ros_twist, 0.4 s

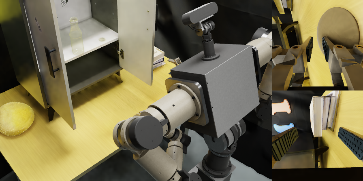R 563 -233 121, 99 -2 -17, -17 0 -99, 76. L 444 100 27, 84 -23 -49, -47 13 -87, 19. Base. Camera -453 934 1248, 57 -51 -65, -67 -74 0

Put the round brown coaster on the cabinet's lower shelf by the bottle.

right_twist: {linear: {x: 0.000, y: 0.000, z: 0.000}, angular: {x: 0.00, y: 0.00, z: 0.00}}
right_gripper: {position: 0.076}
left_twist: {linear: {x: -0.018, y: 0.008, z: 0.004}, angular: {x: 0.00, y: -0.01, z: 0.02}}
left_gripper: {position: 0.023}
cmd_vel: {linear: {x: 0.000, y: 0.000}, angular: {z: 0.009}}
